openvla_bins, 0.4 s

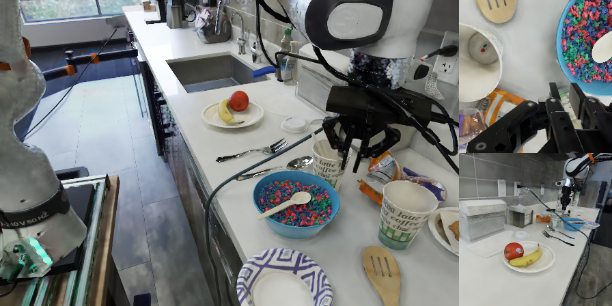R 235 21 581, 1 83 56, -91 -23 35, 18. Camera 485, -4 -84 -55

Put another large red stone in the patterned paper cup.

79 131 170 128 128 128 53
